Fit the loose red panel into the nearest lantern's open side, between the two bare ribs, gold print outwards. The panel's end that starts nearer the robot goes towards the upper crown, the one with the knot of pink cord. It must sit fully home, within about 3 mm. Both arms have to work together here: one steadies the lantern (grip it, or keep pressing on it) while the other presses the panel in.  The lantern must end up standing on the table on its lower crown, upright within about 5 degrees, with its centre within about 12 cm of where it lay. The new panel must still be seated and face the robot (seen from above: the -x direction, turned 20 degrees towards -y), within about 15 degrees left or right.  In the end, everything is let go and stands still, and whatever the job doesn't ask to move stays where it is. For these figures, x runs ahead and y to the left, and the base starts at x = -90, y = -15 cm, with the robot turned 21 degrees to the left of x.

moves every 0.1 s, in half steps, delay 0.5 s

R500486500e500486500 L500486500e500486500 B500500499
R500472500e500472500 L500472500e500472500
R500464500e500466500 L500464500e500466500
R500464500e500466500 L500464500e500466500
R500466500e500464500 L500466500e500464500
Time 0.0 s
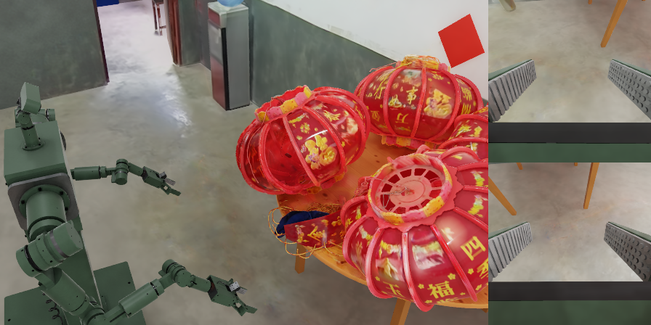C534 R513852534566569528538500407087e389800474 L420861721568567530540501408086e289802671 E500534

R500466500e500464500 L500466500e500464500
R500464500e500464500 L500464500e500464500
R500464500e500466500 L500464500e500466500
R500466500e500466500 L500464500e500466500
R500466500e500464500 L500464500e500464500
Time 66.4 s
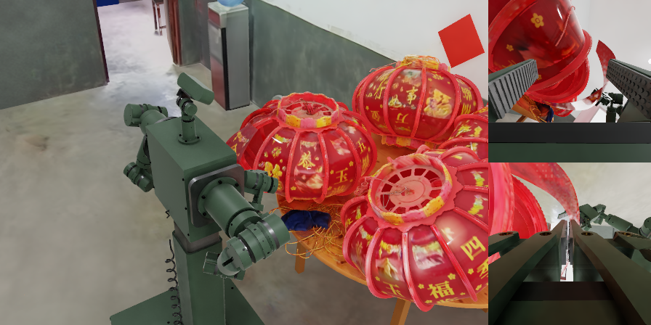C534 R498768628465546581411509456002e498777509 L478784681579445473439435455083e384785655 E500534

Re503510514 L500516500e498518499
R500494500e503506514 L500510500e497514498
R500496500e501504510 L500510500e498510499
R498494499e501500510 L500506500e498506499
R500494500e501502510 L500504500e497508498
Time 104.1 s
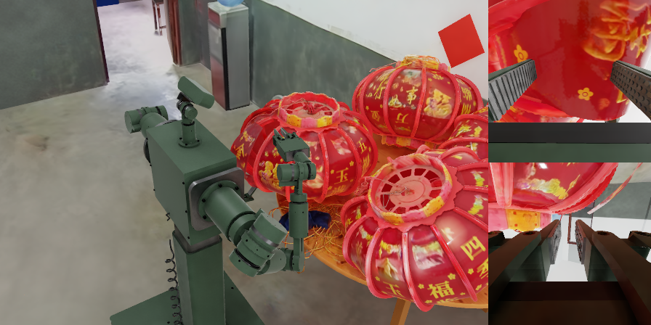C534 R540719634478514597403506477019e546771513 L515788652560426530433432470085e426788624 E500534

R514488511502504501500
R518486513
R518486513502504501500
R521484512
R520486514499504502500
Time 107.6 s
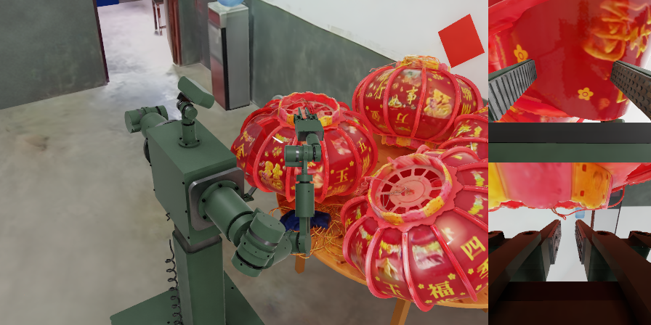C534 R564709655498507600400501498019e551761521 L515788652560426530433432470085e426788624 E500534

R500502504
R501502503
R501502503
R500502504
R500502504
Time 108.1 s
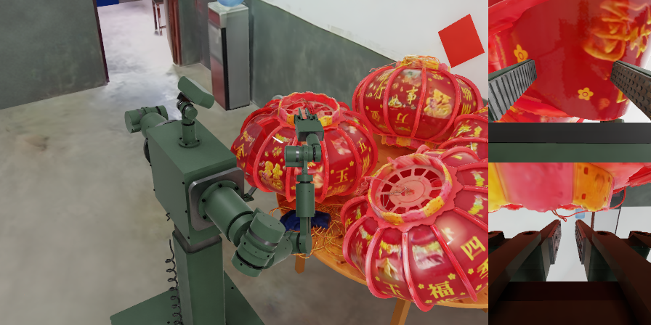C534 R564709656498507600400501498019e552760521 L515788652560426530433432470085e426788624 E500534

hold
hold
hold
hold
hold
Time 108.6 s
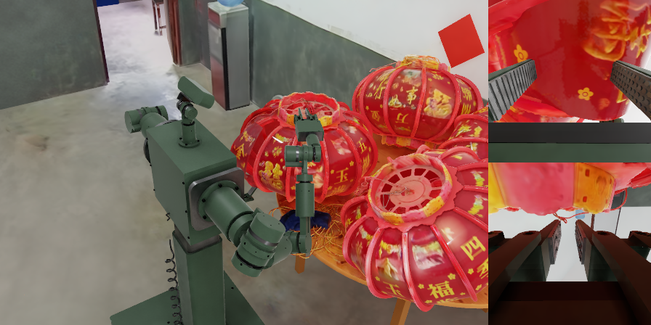C534 R564710657498507600400501498019e551761521 L515788652560426530433432470085e426788624 E500534

R500502500
R500504500
R500506500
R500506500
R502504501
R502502501
R501504498
R501504498
hold
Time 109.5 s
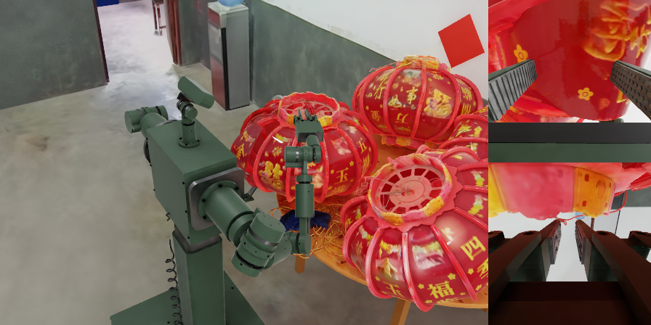C534 R564711657498507600400501498019e551761521 L515788652560426530433432470085e426788624 E500534

R500502500
R500504500
R500504500
R500504500
R500504500
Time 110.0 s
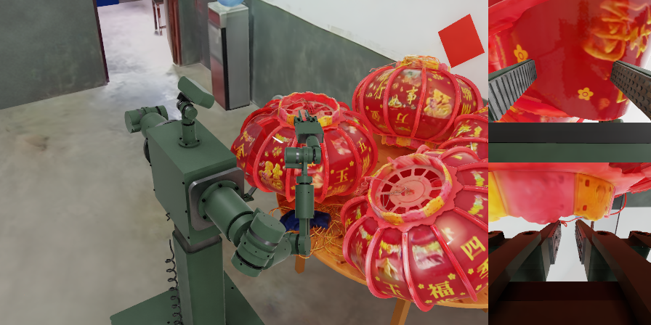C534 R564712657498507600400501498019e551762521 L515788652560426530433432470085e426788624 E500534

R500504500
R500504500
hold
Re508498495
Re508498495
